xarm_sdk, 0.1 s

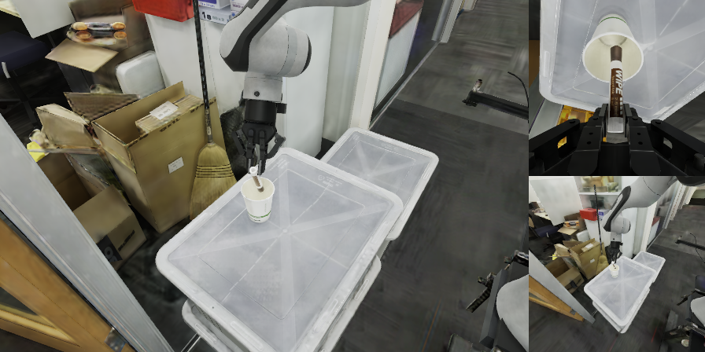R 598 -34 195, -20 52 -83, -94 -34 1, 17. Camera 227 410 727, 44 -56 -70, -82 -58 -5
arm.set_servo_cartesian([597.9, -33.5, 195.0, 179.2, 33.7, -70.4])
arm.set_gripper_position(167)

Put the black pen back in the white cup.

arm.set_servo_cartesian([601.2, -32.8, 166.1, 179.8, 33.8, -70.1])
arm.set_gripper_position(0)
